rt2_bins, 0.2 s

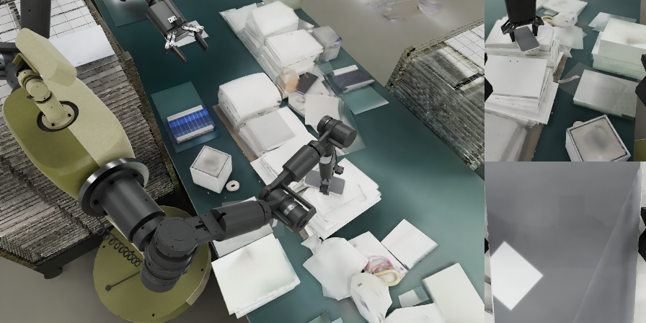R 613 -444 161, 12 -22 -97, -89 -45 -1, 77. L 456 93 537, 0 -90 -43, -100 0 2, 78. Camera -12 -624 1235, 36 38 -85, 73 -69 0

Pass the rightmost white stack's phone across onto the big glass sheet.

0 128 128 128 128 127 128 31 128 128 128 128 128 128 0
